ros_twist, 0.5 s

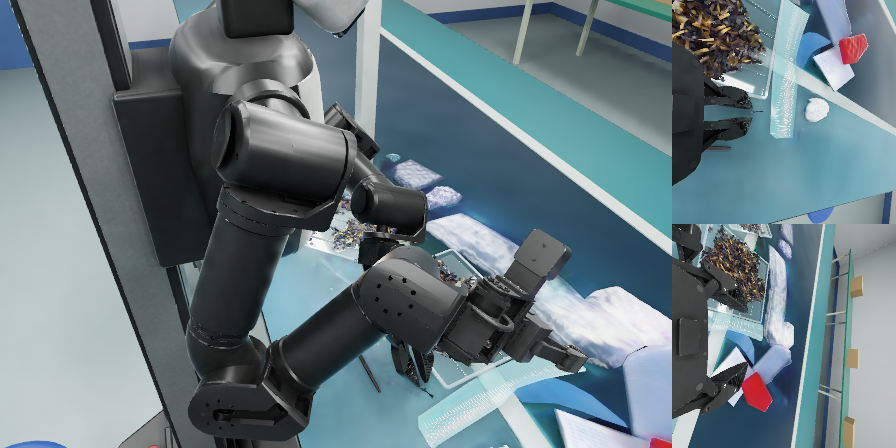R 372 -335 225, 77 21 -60, 27 -96 1, 92. L 233 -228 20, 14 -54 -83, -96 -26 0, 13. Camera -92 -696 812, 25 75 -61, 95 -32 0

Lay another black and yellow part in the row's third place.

right_twist: {linear: {x: 0.000, y: 0.000, z: 0.000}, angular: {x: 0.00, y: 0.00, z: 0.00}}
right_gripper: {position: 0.092}
left_twist: {linear: {x: 0.003, y: 0.154, z: 0.114}, angular: {x: 0.16, y: 0.01, z: -0.21}}
left_gripper: {position: 0.014}
